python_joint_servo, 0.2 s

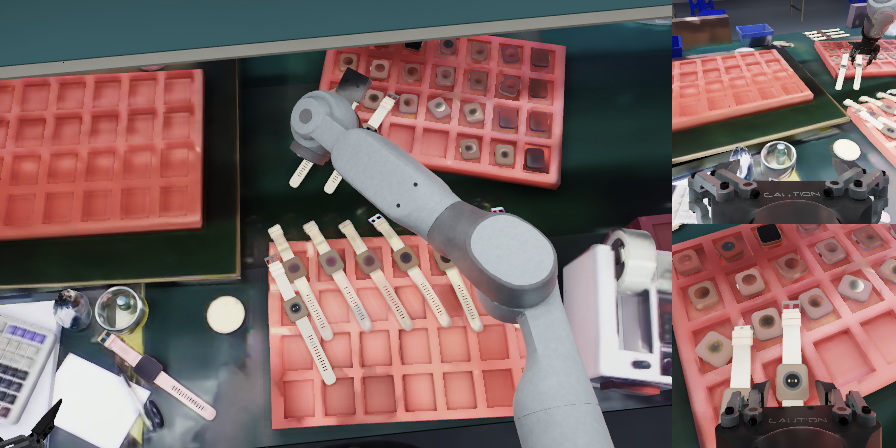R joints -158 -91 112 34 148 -7 70, 748 -90 40, 39 -32 -87, -64 -77 0, 52. L joints 136 -49 -111 -122 -58 31 46, 301 442 228, 75 -32 -58, -38 -92 2, 101. Camera 185 32 1042, 35 -4 -93, -11 -99 0
right.servo_j([-2.750, -1.585, 1.951, 0.595, 2.582, -0.114, 1.222])
right.gripper.move(0.052)
left.servo_j([2.377, -0.860, -1.935, -2.136, -1.017, 0.534, 0.797])
left.gripper.move(0.101)

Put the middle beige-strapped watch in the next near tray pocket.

right.servo_j([-2.752, -1.589, 1.952, 0.587, 2.579, -0.119, 1.220])
right.gripper.move(0.024)
